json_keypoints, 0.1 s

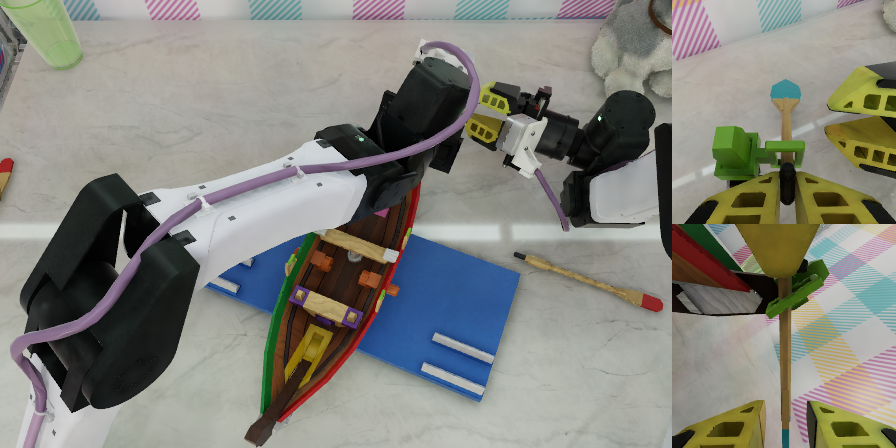R 510 -158 96, 40 92 4, 48 -25 84, 20. L 470 -95 135, 78 -29 -55, -39 -92 -7, 7. Camera 12 2 714, 46 3 -89, 1 -100 -2
{"right": {"points": [462.4, -267.8, 91.1, 500.4, -152.8, 79.7, 519.8, -162.8, 113.3]}, "left": {"points": [375.7, -60.2, 201.3, 464.4, -107.6, 134.4, 474.8, -83.3, 136.3]}}

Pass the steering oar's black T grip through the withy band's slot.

{"right": {"points": [462.4, -267.8, 91.1, 500.2, -152.7, 79.4, 520.0, -162.9, 113.6]}, "left": {"points": [376.5, -58.3, 202.5, 464.6, -103.1, 133.8, 474.5, -86.3, 138.5]}}
